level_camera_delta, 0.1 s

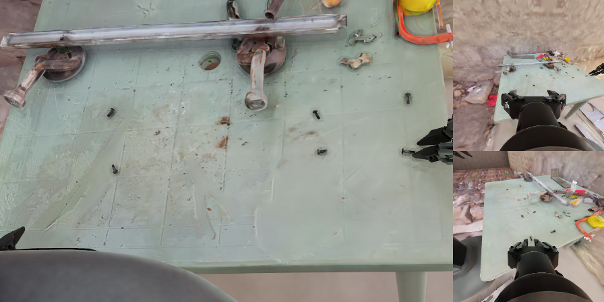R 92 825 479, -61 73 31, 45 0 89, 20. L -499 668 358, 26 57 78, 95 -1 -31, 103. Camera 852, -21 83 52, 97 24 0

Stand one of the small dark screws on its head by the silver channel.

R500503501500500500499
